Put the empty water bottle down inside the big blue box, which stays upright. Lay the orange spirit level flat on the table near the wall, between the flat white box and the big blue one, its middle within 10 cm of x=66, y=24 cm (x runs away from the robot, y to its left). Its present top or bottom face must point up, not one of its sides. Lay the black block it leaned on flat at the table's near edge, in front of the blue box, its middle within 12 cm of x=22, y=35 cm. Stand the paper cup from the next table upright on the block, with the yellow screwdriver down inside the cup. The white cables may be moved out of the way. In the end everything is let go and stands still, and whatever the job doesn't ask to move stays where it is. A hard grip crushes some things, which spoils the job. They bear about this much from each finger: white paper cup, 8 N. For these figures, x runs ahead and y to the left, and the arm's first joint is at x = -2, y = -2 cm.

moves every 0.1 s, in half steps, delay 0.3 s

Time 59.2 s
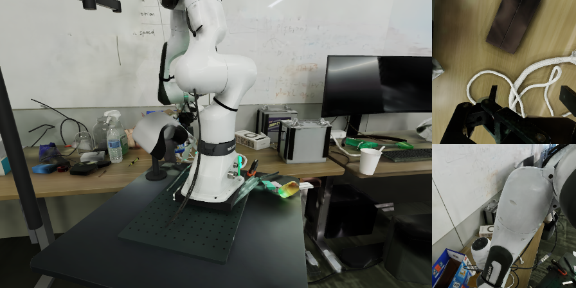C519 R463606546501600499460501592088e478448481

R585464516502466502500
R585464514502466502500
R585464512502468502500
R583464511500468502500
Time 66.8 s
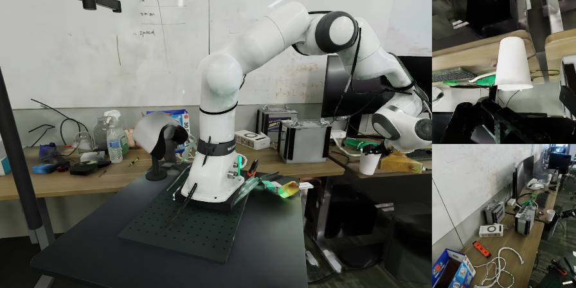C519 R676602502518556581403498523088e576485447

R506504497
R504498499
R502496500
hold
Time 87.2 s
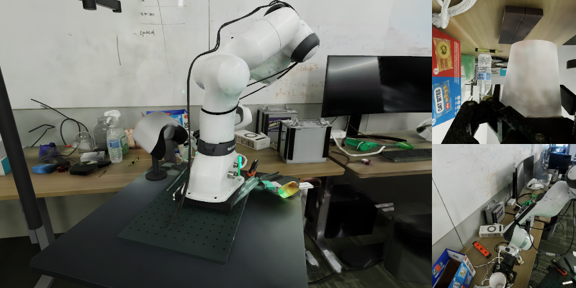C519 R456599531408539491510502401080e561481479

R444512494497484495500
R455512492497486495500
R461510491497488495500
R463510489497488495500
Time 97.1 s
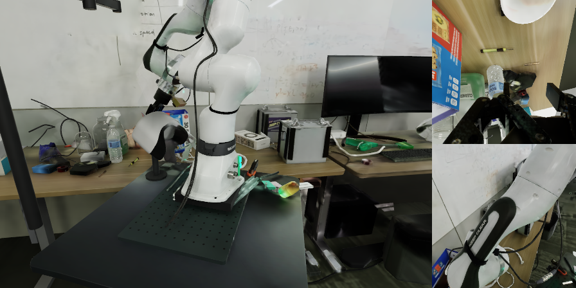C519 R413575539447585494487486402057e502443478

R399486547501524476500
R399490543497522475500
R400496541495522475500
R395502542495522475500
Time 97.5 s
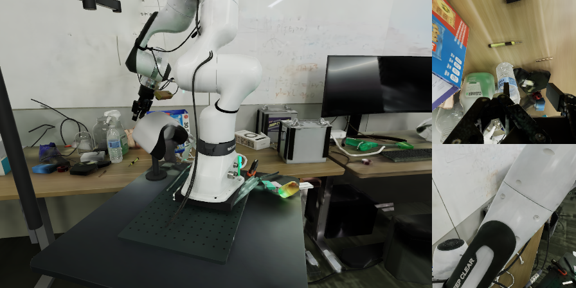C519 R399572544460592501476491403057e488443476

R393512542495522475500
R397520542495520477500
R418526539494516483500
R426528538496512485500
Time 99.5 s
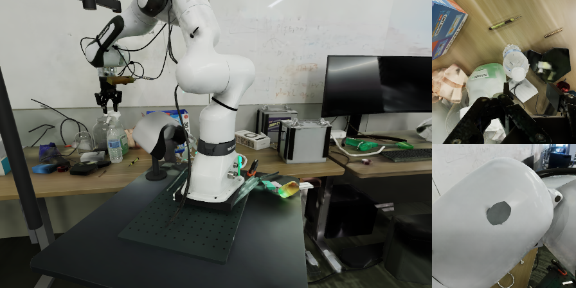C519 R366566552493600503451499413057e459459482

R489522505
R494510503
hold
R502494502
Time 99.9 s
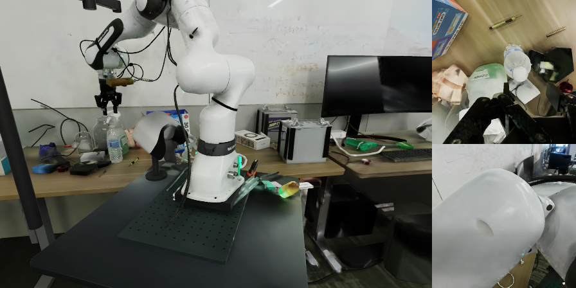C519 R365569553494600503451500413057e458461483

R504492501
R504494499
R505498497
R505498495
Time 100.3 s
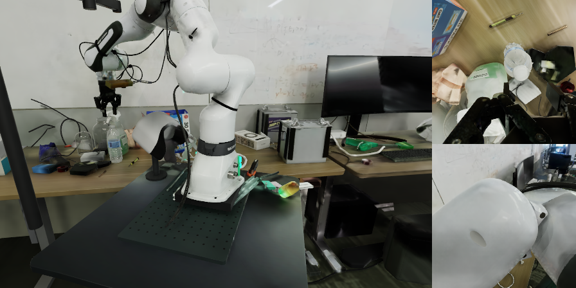C519 R363570554494600503451500413057e457463483

R505498495
R505498495
R505498495
R505498495
R505508497
R505516497
R503540496
R500556498
R498566502
R491568507
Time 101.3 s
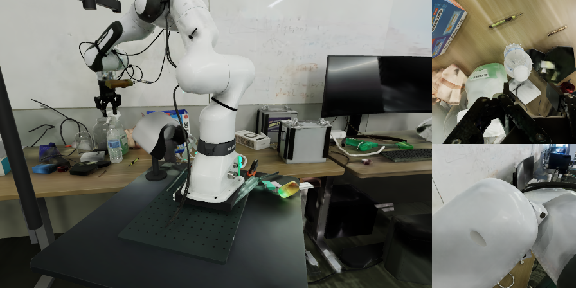C519 R364571554494600503451500413057e457463484

R486562510503500505500
R485552510503500505500
R482540512505500505500
R482534512505500507500
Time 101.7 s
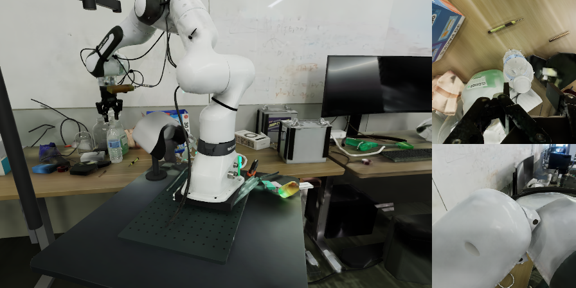C519 R366578553496600501451499413057e456465485

R482530512505502507500
R482532512503502505500
R484532512503502505500
R484530512503500505500
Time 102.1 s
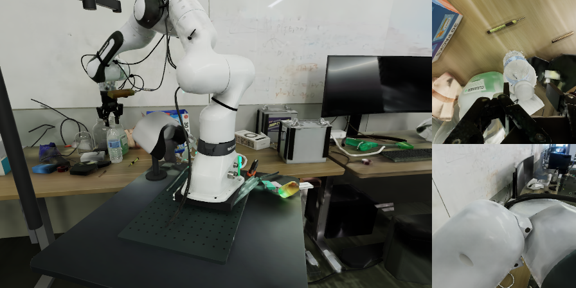C519 R365582553496600502452500413057e455467486

R482524514505500507500
R482518514505500507500
R482514514503500505500
R484512512503500505500
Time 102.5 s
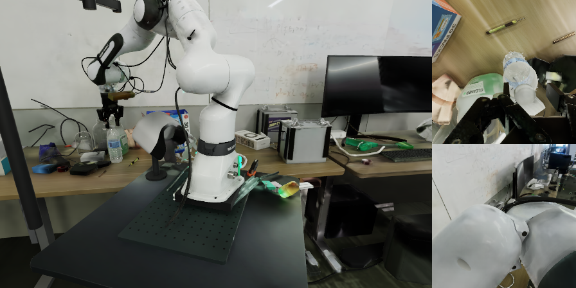C519 R366585552496600501451499413057e454468486

R484512512503500505460
R484512512503500505460
R489510509502500502460
R491506507502502502460
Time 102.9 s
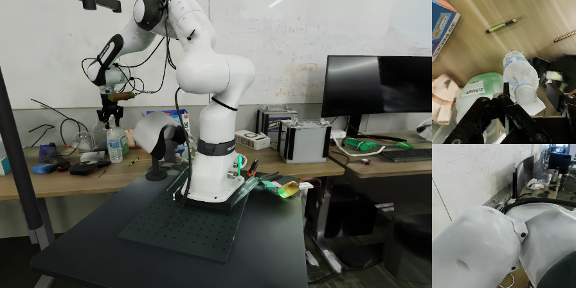C519 R365586553496600502451500413056e454469486

R493500505500502502465
R496500501500502500470
R498500500500500500470
R500500498500500500470
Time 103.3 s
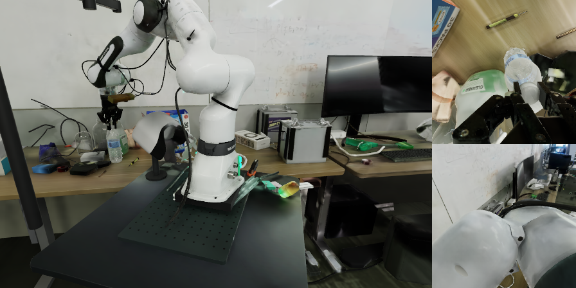C519 R364587554494600503451500413031e454470487

hold
hold
hold
hold
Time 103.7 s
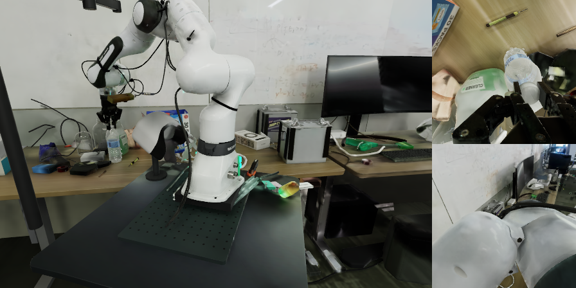C519 R363587554494600504451500413031e454470487

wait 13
R506464501
R510428503
R525388511
R540358518
R556342518
R563340515494498499490
R563346511492496499490
R561352508492496499490
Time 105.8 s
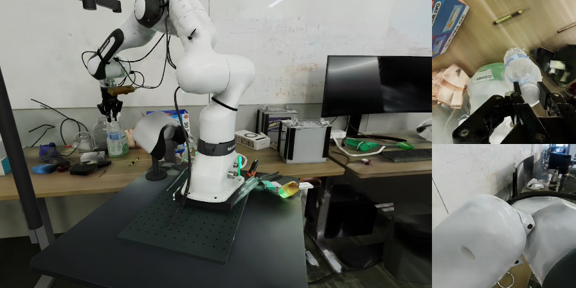C519 R365575558493600506450502414031e456465485

R560358506492494501490
R555358508492494501490
R557360514492494501490
R560362520492494501490
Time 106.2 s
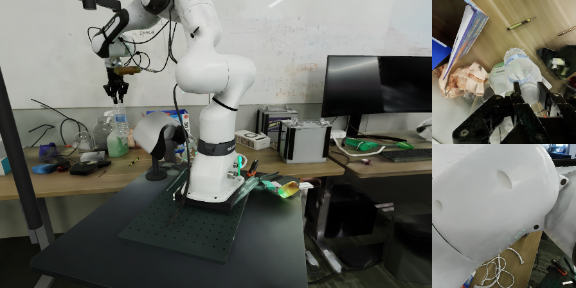C519 R374553564495600507449503414031e464456481

R570378534492504503490
R583394544492514503490
R585426546491522505490
R581450545491526505490
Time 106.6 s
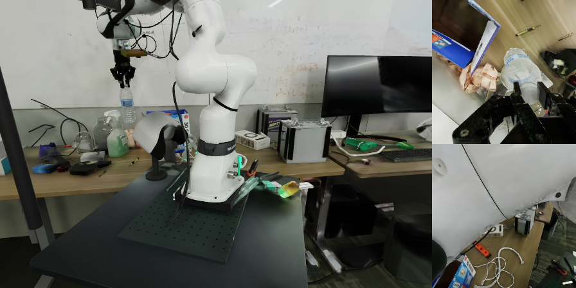C519 R384534568496600507448504415031e470450478

R575470541492532503490
R572480538494534503490
R570484538494536503490
R570484536493536505490
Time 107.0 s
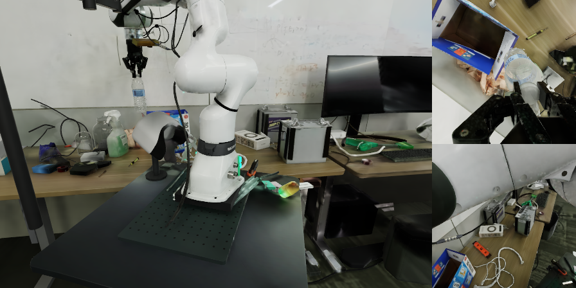C519 R398524577496600507438503422031e475448478

R572482538493536505490
R572480538495536505490
R566480535495534505490
R554480532495530505490
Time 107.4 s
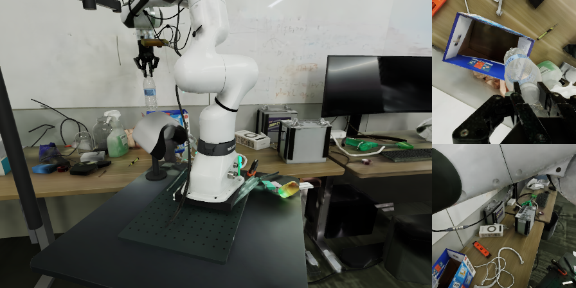C519 R410524585497600508424503435031e478448479

R541480526495526505490
R520482513495516505490
R513482510495514505490
R509484509493512505490
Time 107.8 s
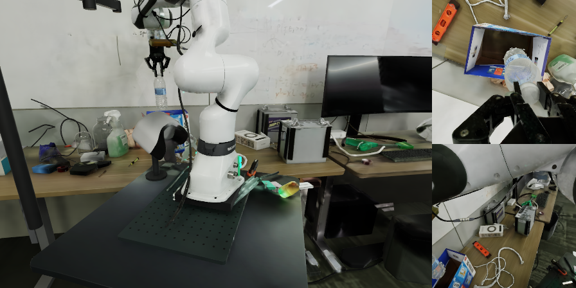C519 R422524592499600508414503449031e480448481

R511484510493512505490
R511486510493510505490
R509488509493508505490
R505488509493506505490
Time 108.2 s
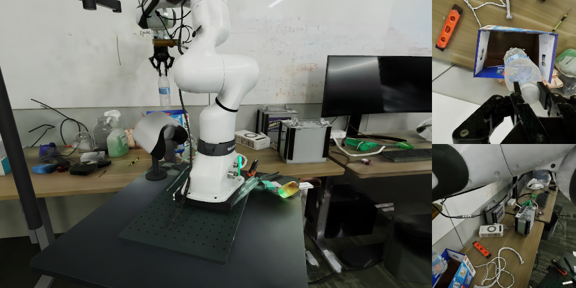C519 R427523594499600509410503456031e481448481

R503490508493506505490
R503490508493506505490
R499490508493506505490
R493490505493504505490
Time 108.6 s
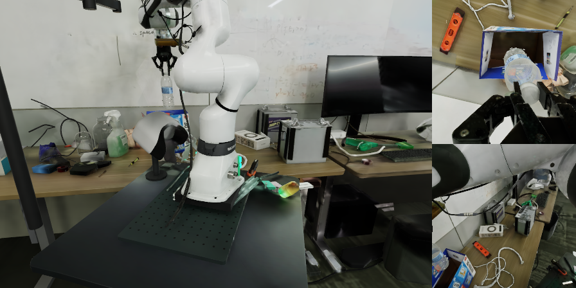C519 R430523596499600509408503461031e482448481

R490490503493502505490
R488490500493500505490
R486490500493498505490
R488490498494498503490
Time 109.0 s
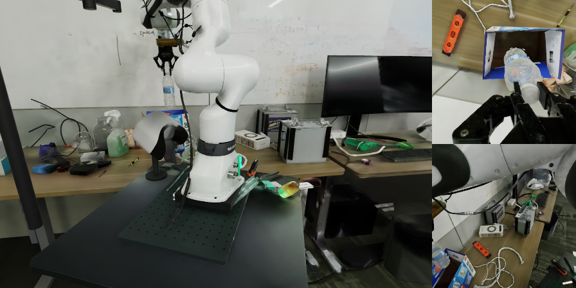C519 R432523597499600509407503464031e482448482

R488490502
R489492505
R492494503
R496498501
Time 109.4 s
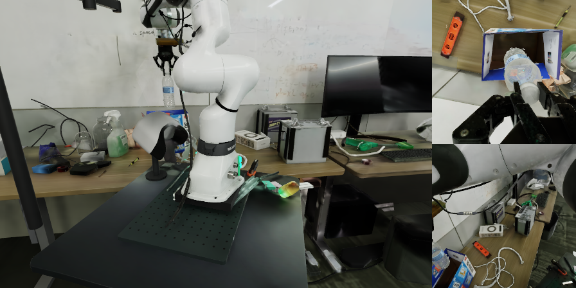C519 R431522597499600507407501464031e482449483

hold
hold
hold
hold
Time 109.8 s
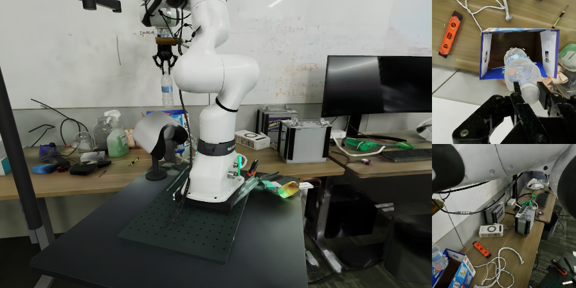C519 R430521597498600506407500464031e482450484

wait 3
R503520494
R503538492
R503568490
R501590494
R501604496
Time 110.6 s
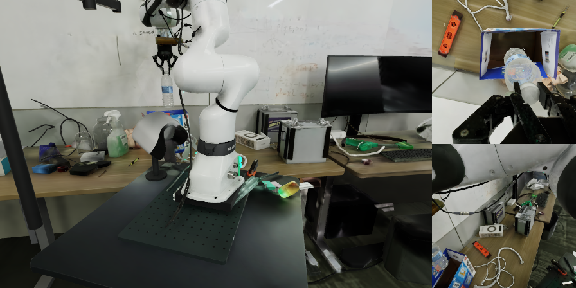C519 R430522597498600506407500463031e482450484

R500608498
R502608498506502501490
R502602500506502501490
R502600500506502501490
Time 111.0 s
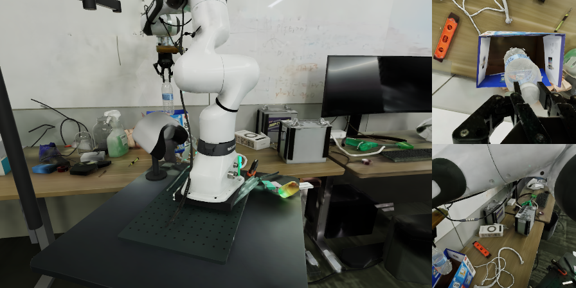C519 R430534596498600504407500463031e482451485

R502600502506502501490
R502600502506502501490
R502602502506502499490
R502602502506502499490
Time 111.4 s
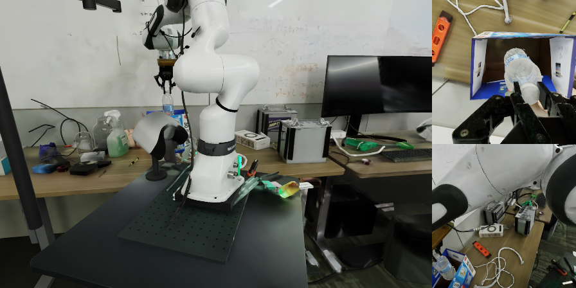C519 R430549595497600503407499463031e481453488

R504600503508502499490
R503594505508502499490
R505584505508502497490
R505570505506502497490
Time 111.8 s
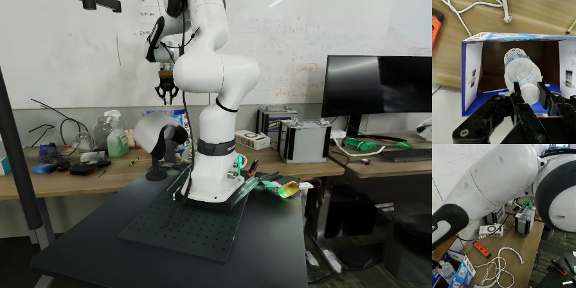C519 R430564595496600503407498463031e480457491

R503556505506502497490
R503546505506502497490
R505536507508502497490
R505530507508504497490
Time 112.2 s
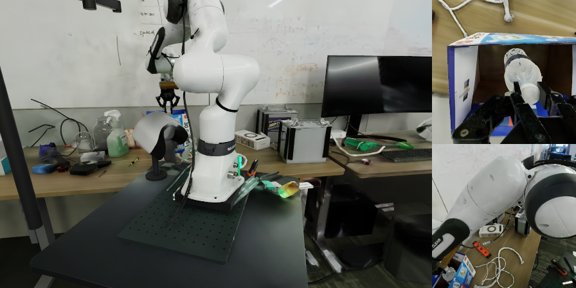C519 R430576595496600503408498462031e479461495

R505526507508504497490
R505524505508504497490
R505524505506502497490
R507524505506502497490
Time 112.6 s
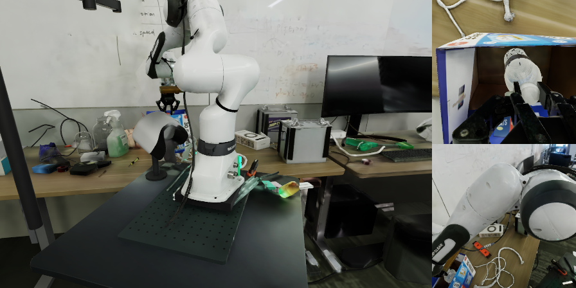C519 R430582595496600503408498462031e479463496

R507522505506502497490
R507516507508502497490
R505510507508502497490
R505506507508502497490
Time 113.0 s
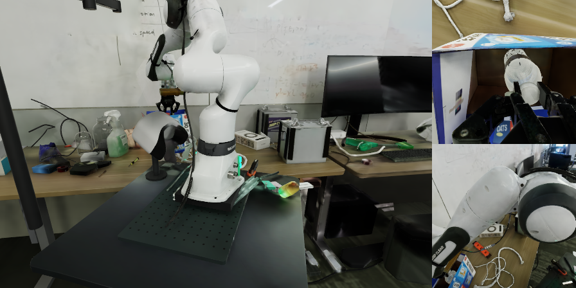C519 R430584595496600503407497462031e479464497

R505504505508502497490
R505504505506502497522
R506504501506502497522
R506502499505502497522
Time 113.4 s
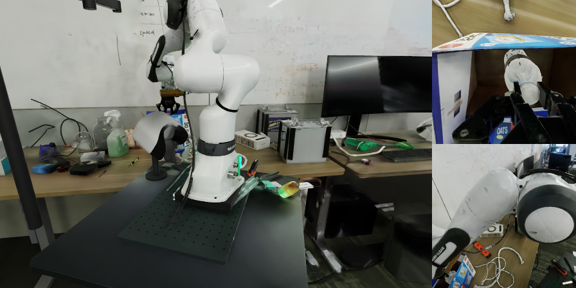C519 R430585595496600504408498462031e478465497

R504500499502502498514
R503498496500502498505
R501496496
R500494498
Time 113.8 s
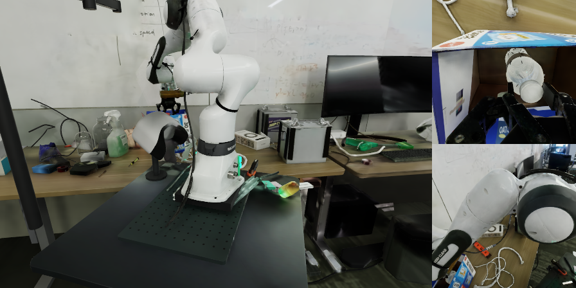C519 R430586596497600506407499463050e478465497

R500494498
R500494498
R503496496
R503498496
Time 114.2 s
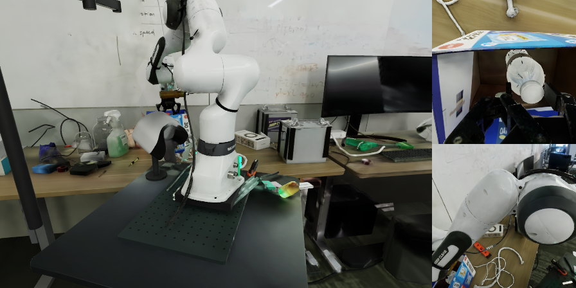C519 R430587596498600507407500463052e478465497

R503500496
hold
hold
hold
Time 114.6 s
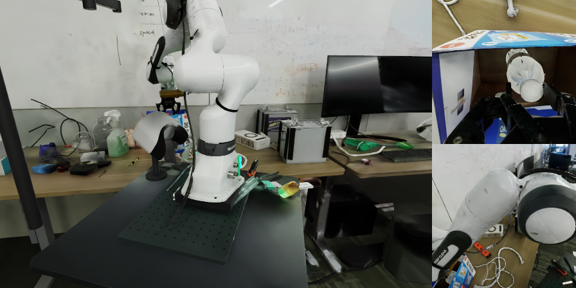C519 R430586596498600507407500463052e478464497

hold
R500464498498504500500
R500426498498508500500
R492392487498512500500
R481370475498516502500
R462398450498516502500
R447434428496516501500
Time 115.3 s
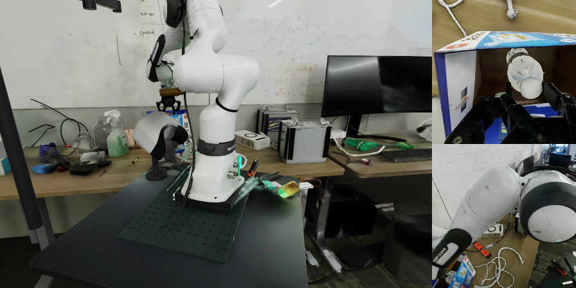C519 R431582596498600507406501465052e478462495

R441470415496514501500
R439496411495512503500
R441508411495512503500
R443508415497512504500
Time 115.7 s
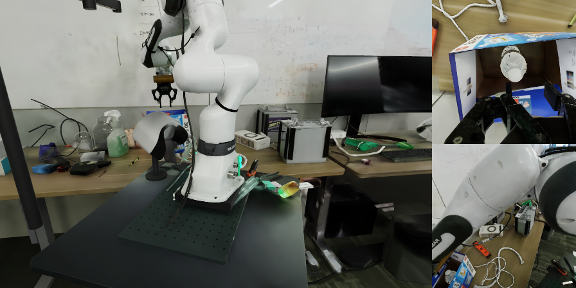C519 R426566591499600508404501473052e478455488

R440506421499514504500
R438504423501514504500
R438504425501512504500
R438508425501512504500
